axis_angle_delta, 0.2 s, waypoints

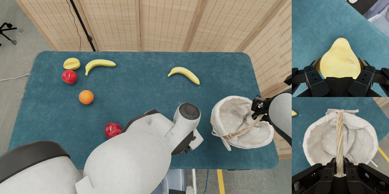R 426 -366 321, -1 0 -100, -60 -80 1, 7. L 337 -140 47, -19 -8 -98, -72 69 8, 72. Camera 238 12 851, 36 4 -93, 14 -99 1

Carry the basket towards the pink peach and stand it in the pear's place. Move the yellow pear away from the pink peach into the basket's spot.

right position: -0.2 0.2 0.0; rotation: 0.77 -0.59 -0.25 0.4; gripper: 0.0
left position: 0.1 0.2 0.0; rotation: 0.24 0.01 0.97 1.2; gripper: 3.3
